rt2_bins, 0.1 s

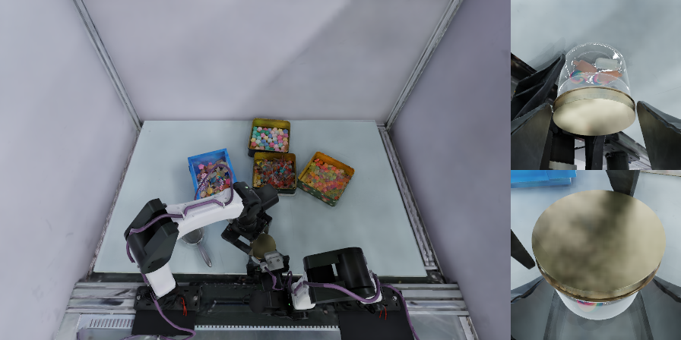R 135 9 24, 97 22 -10, 22 -97 -1, 81. L 159 30 81, -1 0 -100, 83 -56 -1, 83. Camera -159 30 951, 56 0 -83, 0 -100 0

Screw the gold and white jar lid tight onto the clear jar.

0 128 128 128 128 128 128 46 128 128 128 128 128 128 62
